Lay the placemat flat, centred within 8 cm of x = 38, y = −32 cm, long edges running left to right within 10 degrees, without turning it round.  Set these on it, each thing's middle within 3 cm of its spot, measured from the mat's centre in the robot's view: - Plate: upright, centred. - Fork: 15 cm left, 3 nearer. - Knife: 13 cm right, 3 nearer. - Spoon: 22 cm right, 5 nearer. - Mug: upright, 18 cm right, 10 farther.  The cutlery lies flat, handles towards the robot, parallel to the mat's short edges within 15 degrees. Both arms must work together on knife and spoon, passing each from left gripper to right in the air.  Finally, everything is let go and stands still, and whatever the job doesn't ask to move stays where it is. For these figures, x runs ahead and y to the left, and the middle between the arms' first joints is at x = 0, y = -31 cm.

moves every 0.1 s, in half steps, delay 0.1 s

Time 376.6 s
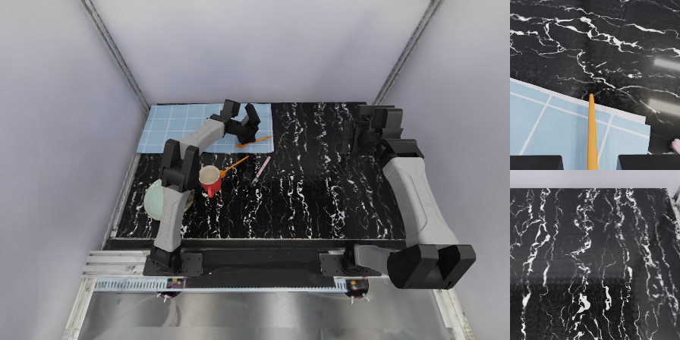C559 R580661368502567574600498499074 L498701409573564525528505404006

L499496510
L499496510
L499496510
L498498509
L499504504
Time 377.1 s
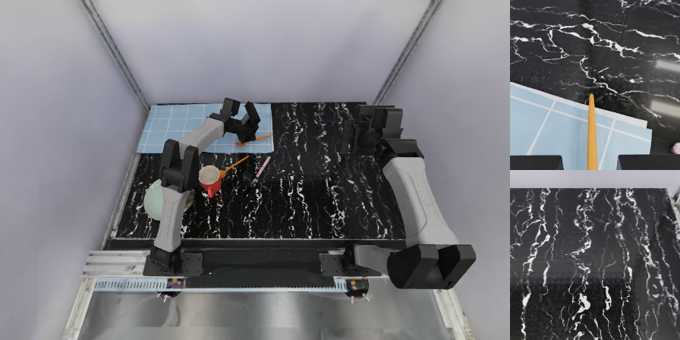C559 R580661368502567574600498499074 L499699411574563526528507404006

L500510500
L498510499
L498510499
L500510497
L501510498
L501510498
L500510497
L500510497
L500510497
L500510497
L500482497503500500495
L500454497507502498495
L498414472507508498495
L495372448504514498495
L493346414508520497495
L496330398517524493495
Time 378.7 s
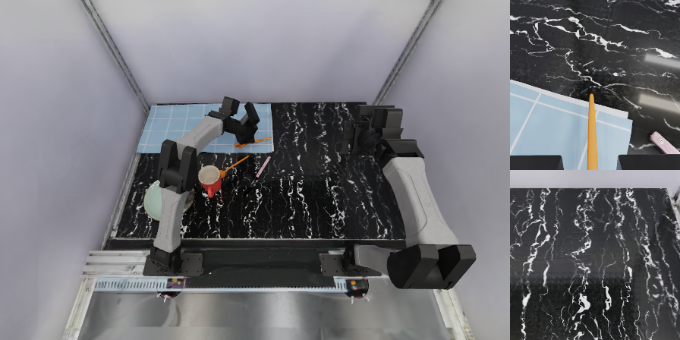C559 R580661368502567574600498499074 L497693403573566518523501403006

L493362359514528493495
L492416323504532498495
L492470302496534502495
L490494301493534505495
L485502304496532505495
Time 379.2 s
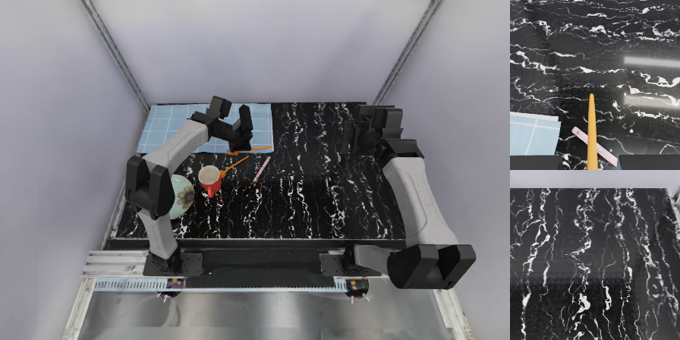C559 R580661368502567574600498499074 L494676371576564505505502400006

L484504308497532503495
L484530330499530502495
L485558349497530503495
L486596385497526503495
L486618406496522505495
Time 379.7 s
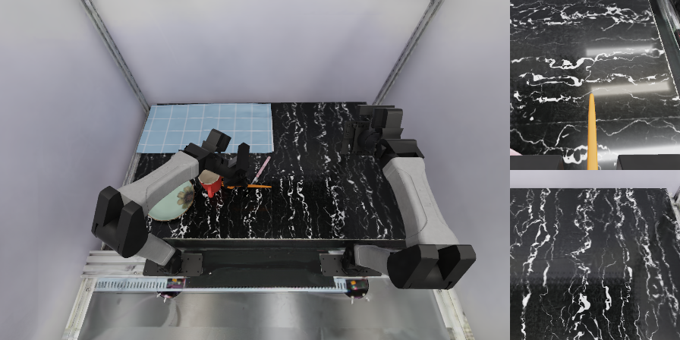C559 R580661368502567574600498499074 L491685339575566489486499401006

L487614436499516504495
L490602454499510504495
L494582473499506502495
L490574475493504505495
L490550475493502505495
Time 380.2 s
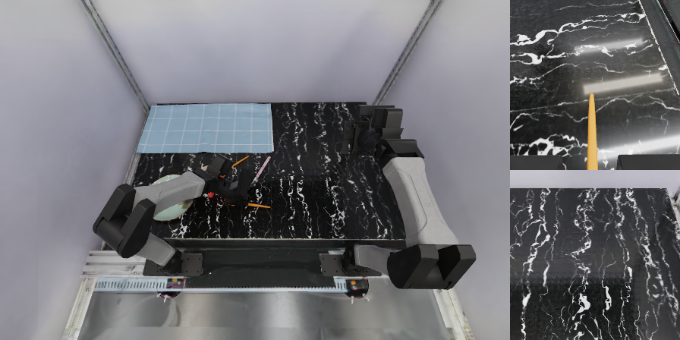C559 R580661368502567574600498499074 L491704333574566485480501402006

L491526479496502505495
L493514481
L494512482
L494512482
L493512483
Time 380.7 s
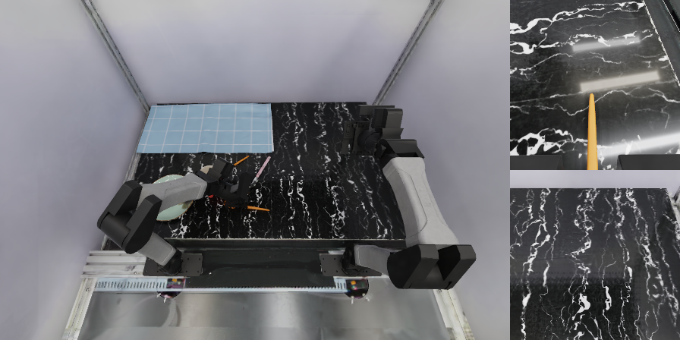C559 R580661368502567574600498499074 L491706332573566484479500402006

L493508486
L495504493
L497500497
L498500499
hold
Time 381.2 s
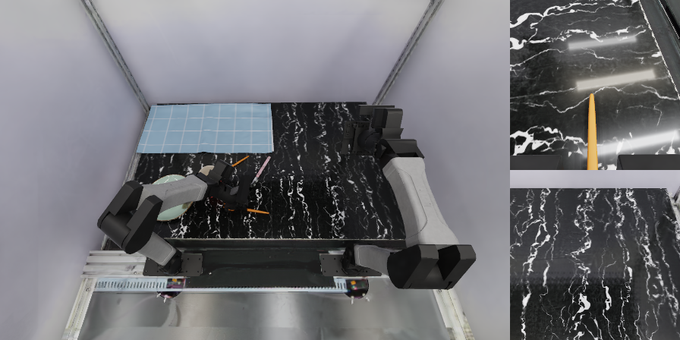C559 R580661368502567574600498499074 L490708330572567483479498402006

hold
hold
L499494502500500500521
L499492502501500498521
L500490503501500498536
L502486504501500498517
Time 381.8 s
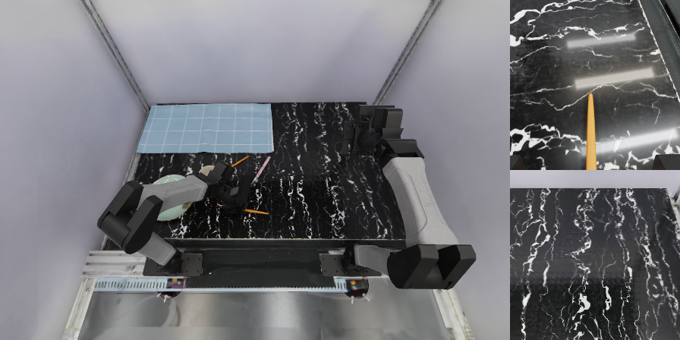C559 R580661368502567574600498499074 L490708330572567483479497402035

L503464505504500495509
L506440511509500492500
L513416519516500488500
L518400529520500486500
L521400534520496486500
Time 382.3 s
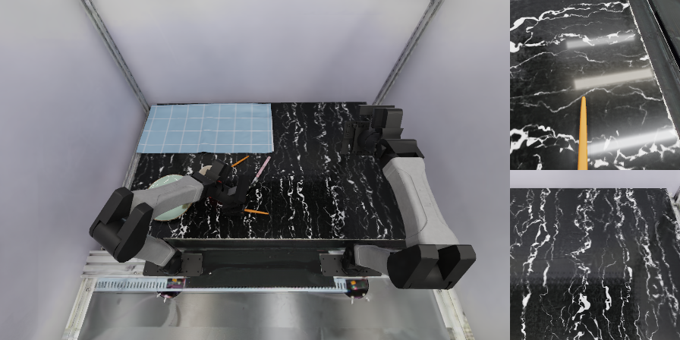C559 R580661368502567574600498499074 L489700329573567484479499402044

L521408537519492487500
L519434545512474492500
L516456551504458495500
L517476565498436499500
L515490571492420501500
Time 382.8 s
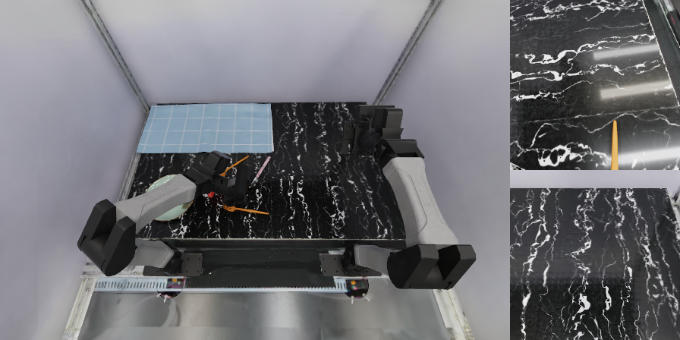C559 R580661368502567574600498499074 L493690337577563502494511401044

L511504576485406502500
L503518576479396503500
L501528581475392502500
L502526589479390500500
L508510592485396495500
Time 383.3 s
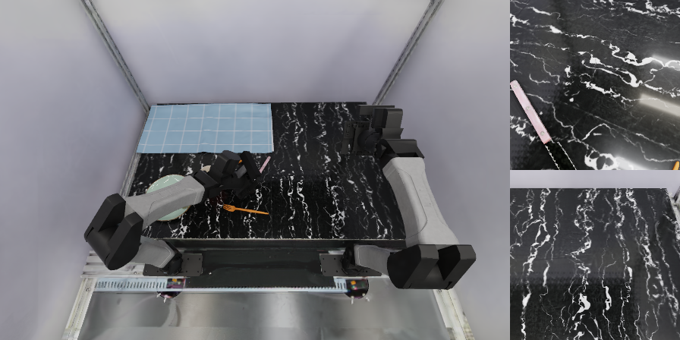C559 R580661368502567574600498499074 L496693350563568537548504412044

L511496591494402492500
L509490574498420490500
L507492562499436492500
L506492542499458492500
L506492529500476494500
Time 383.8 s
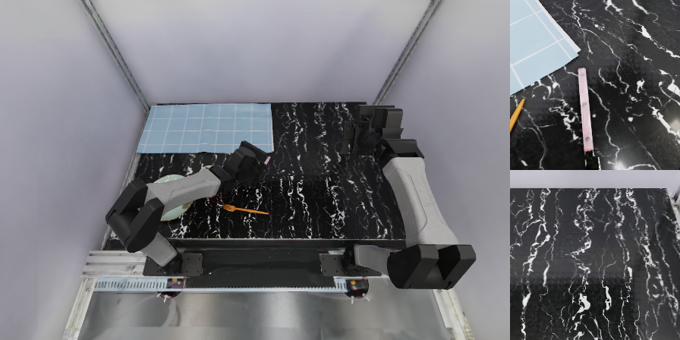C559 R580661368502567574600498499074 L497694362542568560582501442044

L508494518501488496500
L511494515500492497500
L512494513
L512494513
L509494511
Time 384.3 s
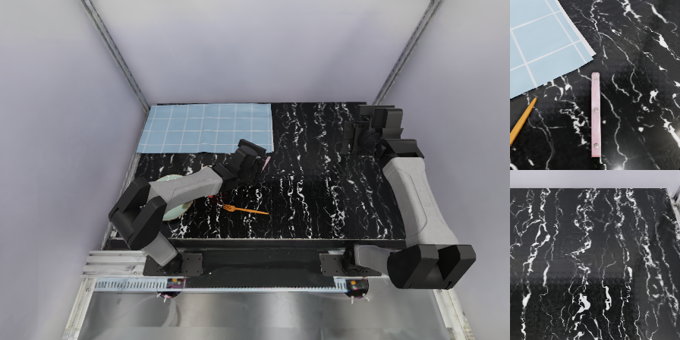C559 R580661368502567574600498499074 L498694363539568563585500447044

L506498505
hold
hold
hold
hold
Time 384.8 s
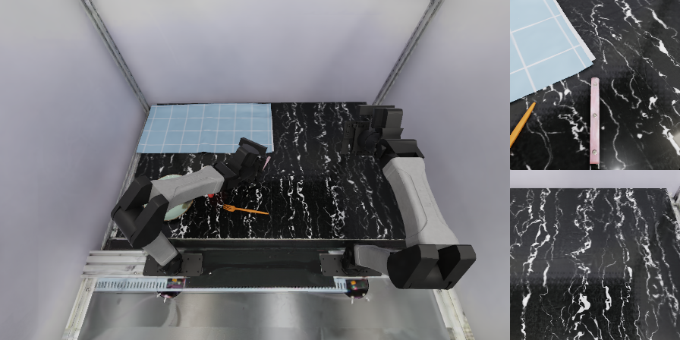C559 R580661368502567574600498499074 L499693364539567563585499448044

hold
L508516515
L518532531
L526554552
L530562563500502500500
L525560554
L513554543
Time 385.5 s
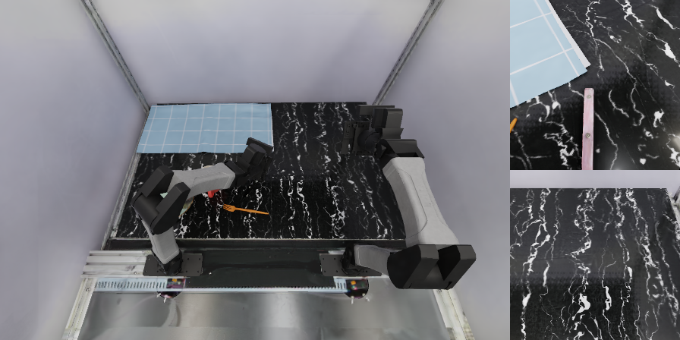C559 R580661368502567574600498499074 L505704372539568562585499448044

L505546528
L504540522
L501526514
L500500500500500500500
L500500500
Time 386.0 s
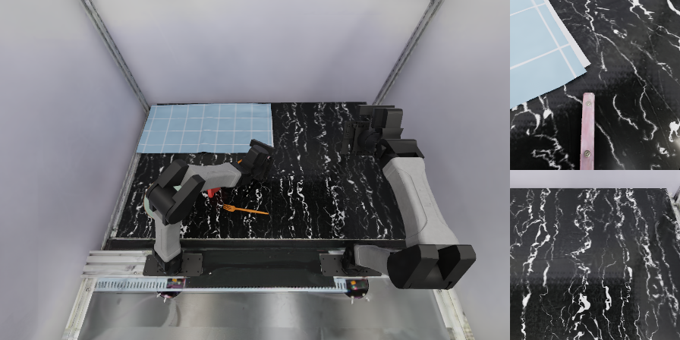C559 R580661368502567574600498499074 L507710375539567563585499448044

hold
hold
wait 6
L493504508501502498500
L490506515504504498500
L492508512
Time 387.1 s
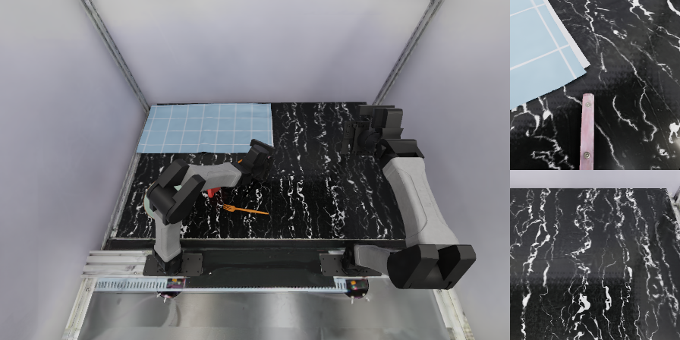C559 R580661368502567574600498499074 L507709376540566563585499448044

L490514505
L490518496496504502493
L492520493496504502493
L491520492497504500487
L489520491497504500492
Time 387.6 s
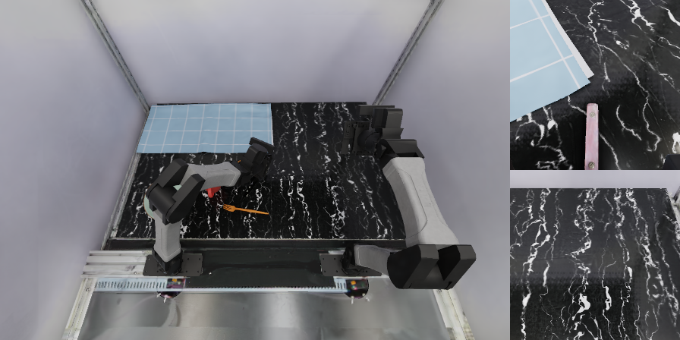C559 R580661368502567574600498499074 L507708378540565565585499448031

L489522488497504503470
L489522488496502505479
L491518489497502503488
L492518491497502503492
L492518491496502502492
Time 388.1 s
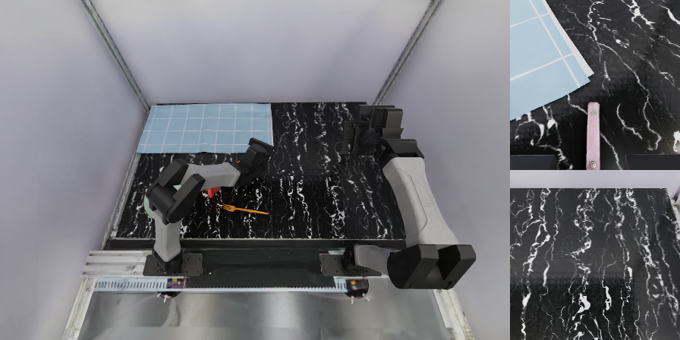C559 R580661368502567574600498499074 L507709377541565564585499447009

L491518489496502502492
L491518489
L491518489495502503492
L491516489495502503492
L491518489495502503492
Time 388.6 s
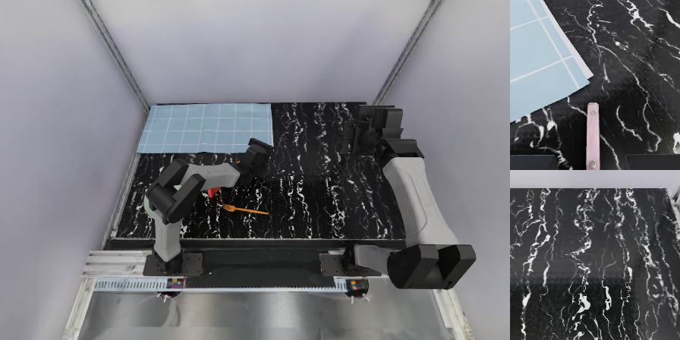C559 R580661368502567574600498499074 L507709378541564565585499447009

R481502497503486500500 L492494491499502502492
R463502491504474501500 L495470493501500498492
R432506483507452501492 L497440497505500494492
R410512475508434499492 L502412501512502489492
R390518471510418501491 L503368500515516486492
R379520466510408504500 L504330495516530485492
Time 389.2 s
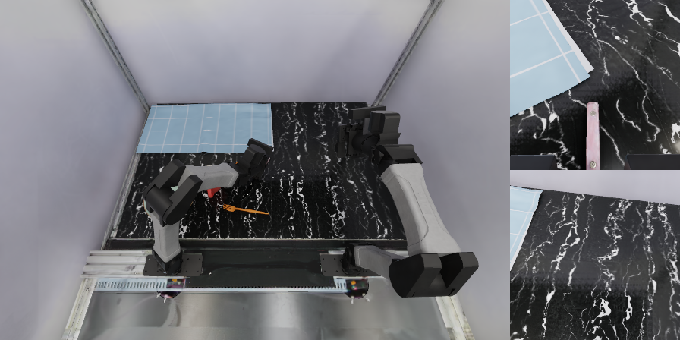C559 R568661366481562576597498526062 L505706375542566562583499445009

R370520464510402506491 L499296486515552486492
R365518460512398508500 L501274480513570488492
R364516458511396509491 L508266475515584486492
R365518457509396511500 L512268468520590483492
R368522460508398512491 L508314454522592484492
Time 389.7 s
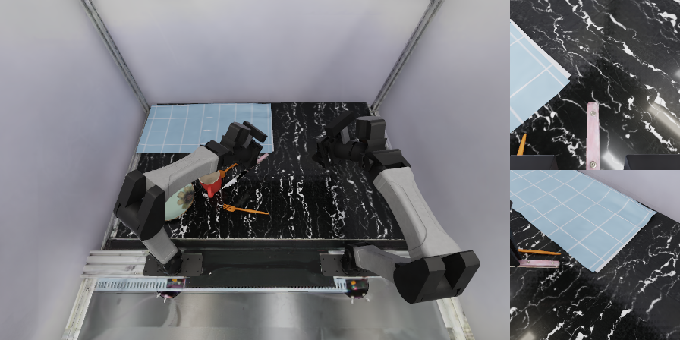C559 R544662359436555554564499577044 L498678367560571537558493419009

R370516461508398515500 L499356443523592486492
R383504464510408516493 L491416437522588487492
R396490473513418519500 L486450437523584486492
R418482479512434516495 L488468447525570487492
R431484485512444516500 L491480455525556487492
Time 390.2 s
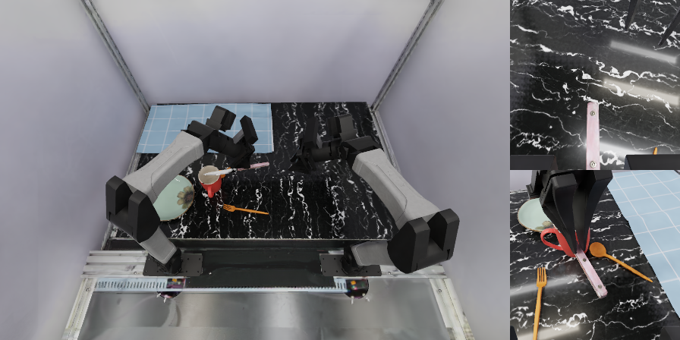C559 R523667350414549511514503599037 L493670354571570501511490401009

R456486493511464512500 L498476472522536487492
R474488499509480508500 L499468486518520489492
R486490501506490505500 L501460496516510490492
R490492502505494504500 L500458497514506491492
R492494503503494503500 L500460497512502492492
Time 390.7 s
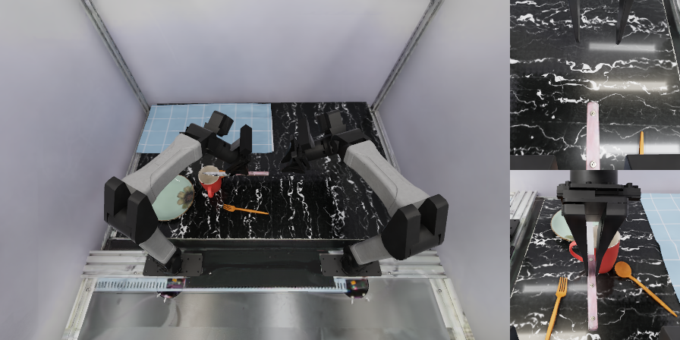C559 R519665349411545500501500600033 L493672351573568493496495400009

R492494503 L498460499511502494492
R495496503 L498466499510500495492
L500480500505500497492
L502490504
L502494504
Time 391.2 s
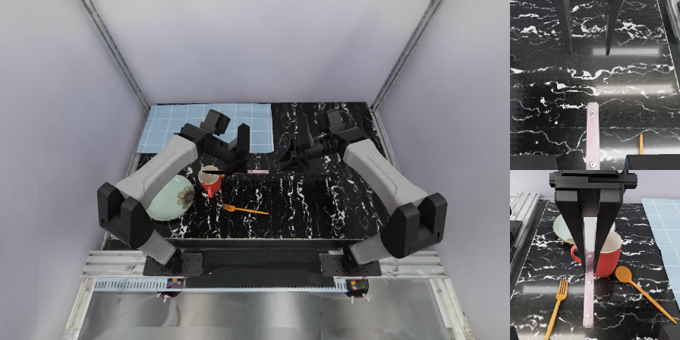C559 R518665349410544499498499600033 L492668350574567495495499400009

L502494504
L502494504
L502494504
L502494504
L502494504
L502496504
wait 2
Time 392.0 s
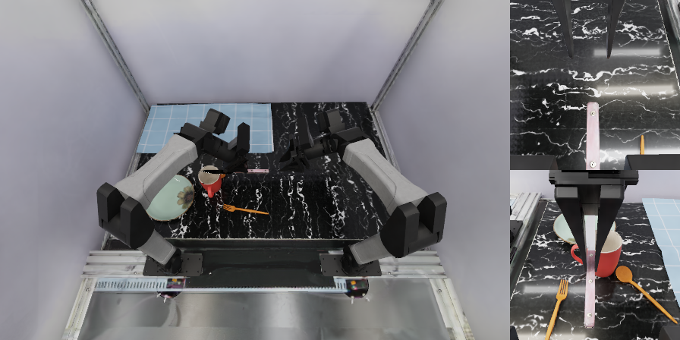C559 R518665349410544499498499600033 L492667350575566496495499400009

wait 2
R474512499
R450522499
R430540495
R430564486487506494500
R445576487479510490500
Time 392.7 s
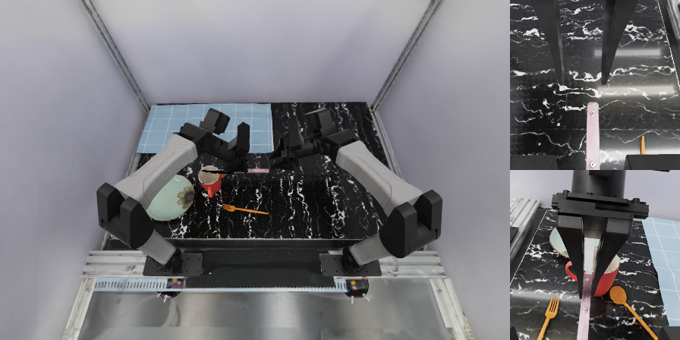C559 R505664351408540498493489599033 L492667350575566496495500400009

R461572487478512489500
R485556493482512490500
R500542494487510491500
R508534494489510491500
R508532497492508493500
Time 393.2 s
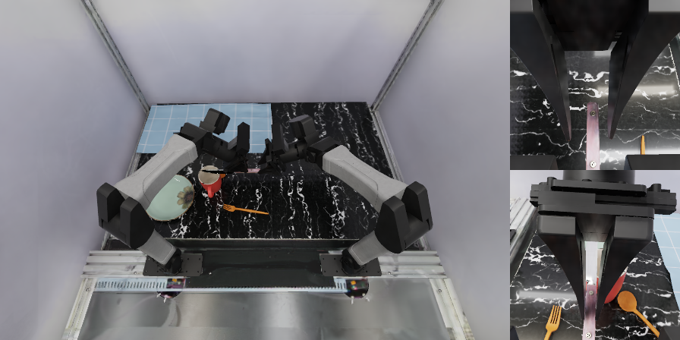C559 R499669350409542498496495600033 L492667350575566496495500400009

R507532495492506493488
R508532494492506493488
R505526494494504495475
R501516498497504497482
R498506499498502499490
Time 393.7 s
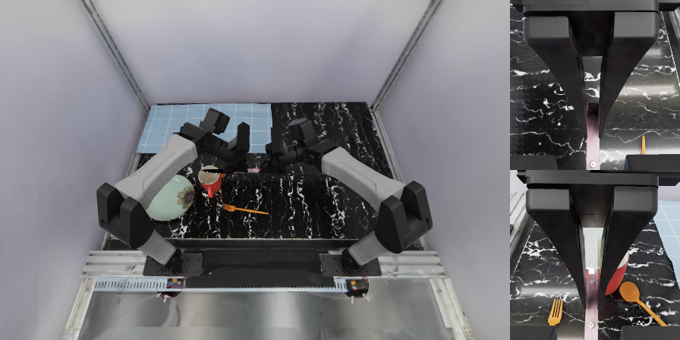C559 R500673349410544499498498600009 L492667351575567496495500400009

R501506498498500499491
R501504498498500499491
R501504498498500499491
R501504498
R501504498
R501504498
R500504500
R500504500
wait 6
L501498498500500500516
L501496498500500500516
L500494500500500500525
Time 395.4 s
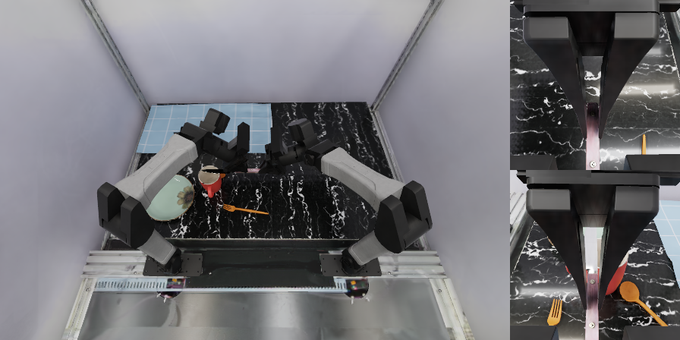C559 R500674349411545499498499600009 L492667351575566496495499400027

R497492500 L496496502500498500508
R498484499505498504491 L479476500500498503506
R498486499505498504491 L463456497
R498486499505498504491 L448440502503494503500
R498486499 L441438507508492499500
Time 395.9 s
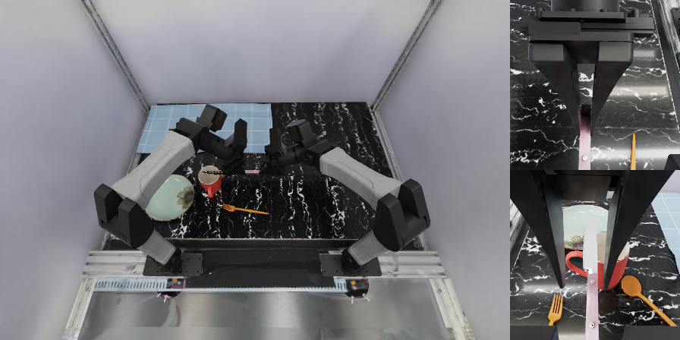C559 R500675349411546499499500600009 L489660350575566494496496400035

R488494516505512504491 L433474492507476501500
R481502534503526505491 L427500477510462501500
R471522557496552502491 L413538456503442503500
R470542574489572498491 L398570446492426506500
R466560597483590496491 L406576453485428508500
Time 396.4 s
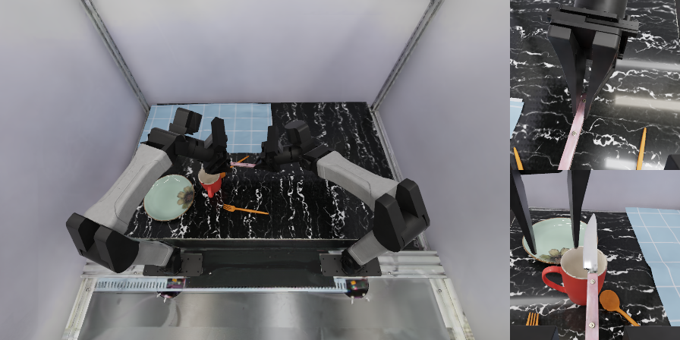C559 R493673358409539517515491598009 L476659346577562518519504402035

R466582616478604494491 L421568463485436508500
R469594627476612495491 L449548482488456508500
R470580638481618497491 L464536490491472508500
R467548651496620502491 L476528497493482508500
R464522657505622507491 L479524497496488507500
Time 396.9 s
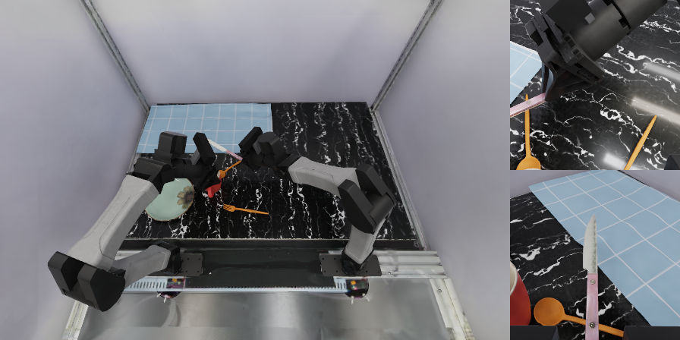C559 R481692378436549559567498574009 L468665342570564531541499409035

R468518652508620507491 L481522497496490507500
R476526643506618505491 L483522496496492507500
R486538623508604507491 L487518497498494506500
R492544604512590508491 L491512498499496504500
R503554569512564508491 L496504499
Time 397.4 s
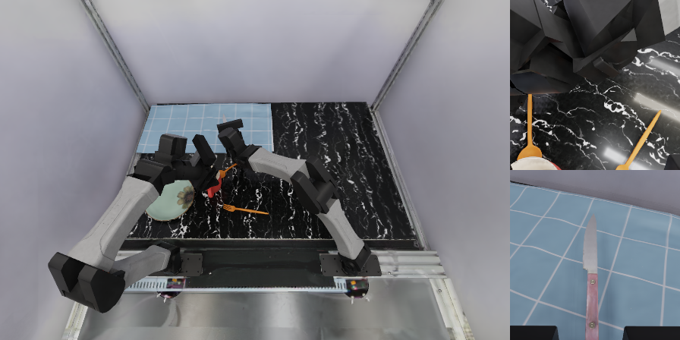C559 R472702403484550585598495521009 L466667342567566533545499411035

R507560543512542508491
R510554522509524505491
R504546517507516504491
R502528510506510502491
R505522507503508500491
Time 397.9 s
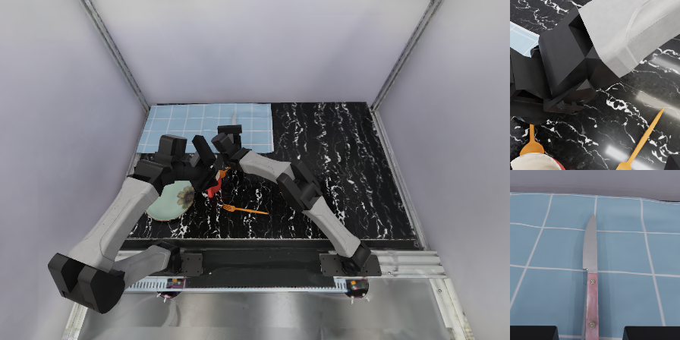C559 R473711408496545589600498505009 L466667342567567534546499411035

R505522504501506498491
R506522502
R506524502
R506524502
R504522501
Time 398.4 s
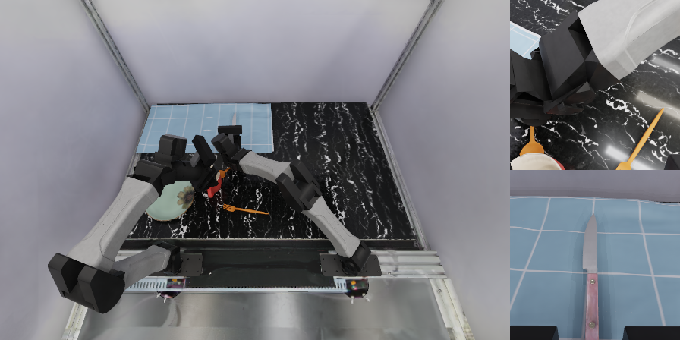C559 R473712409497545589600498504009 L466667342567567534546499411035

R502514501
hold
hold
hold
hold
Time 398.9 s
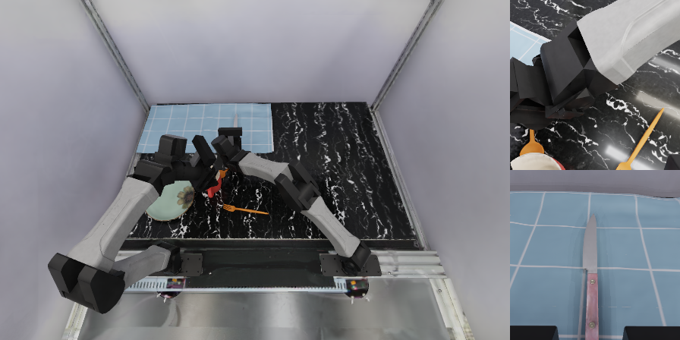C559 R473713409499544590600497502009 L466667342567567534546499411035

hold
hold
R499498502497498500517 L495502503496494507500
R500496500497498500517 L486502507491486513500
R500494500499498502534 L476504516482472527500
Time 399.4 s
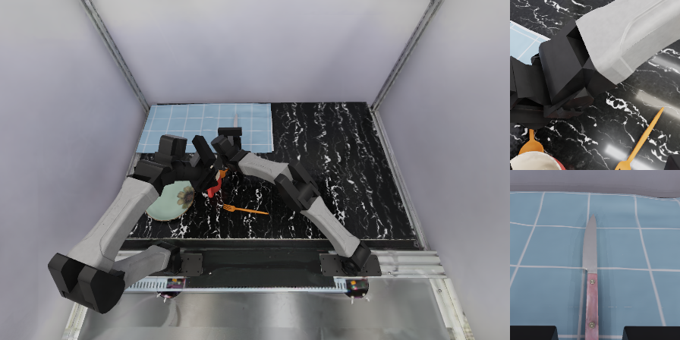C559 R473713409499544590600497502029 L465668341564569533547498412035

R500494500499498502516 L471500528478464534500
R500470500502498504509 L469500536478460537500
R499444502505498507500 L463502537477458538500
R497418503506498511500 L468500533482464532500
R496390505511500515500 L475498531488470526500
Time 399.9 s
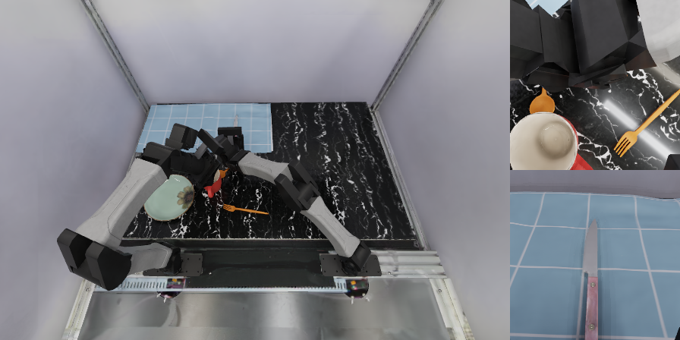C559 R473713409499544590600497502044 L460670344541587528565494424035

R499372502511496518500 L486496522494480516500
R504356498511492518500 L493494518499488510500
R527378481501478514500 L498494511502494504500
R550416464489466506500 L501494511
R588460444474446493500 L504494511
